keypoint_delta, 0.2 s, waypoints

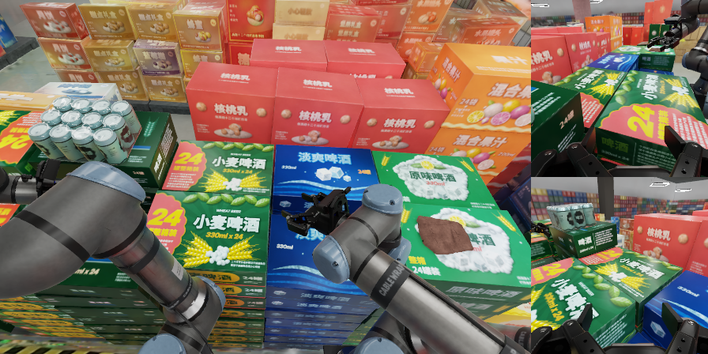R 95 636 474, -67 32 67, 71 0 71, 88. L -443 641 501, 90 38 24, 25 1 -97, 87. Camera 1857, 2 74 67, 100 -2 0

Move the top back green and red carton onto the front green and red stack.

done
